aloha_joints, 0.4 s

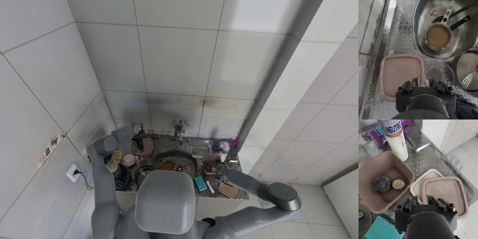R joints 76 27 -137 116 156 1 50, 431 -408 225, 32 -22 -92, -54 -84 2, 28. L joints -53 -69 129 -61 -72 14 54, 605 264 266, 3 -13 -99, -97 -23 0, 30. Camera -97 -69 1400, 69 3 -72, 7 -100 3
[-0.926, -1.207, 2.247, -1.067, -1.261, 0.244, 0.942, 0.34, 1.320, 0.471, -2.390, 2.027, 2.723, 0.026, 0.874, 0.31]

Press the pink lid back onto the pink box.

[-0.926, -1.207, 2.247, -1.067, -1.261, 0.244, 0.942, 0.33, 1.274, 0.415, -2.348, 2.027, 2.685, 0.024, 0.891, 0.31]
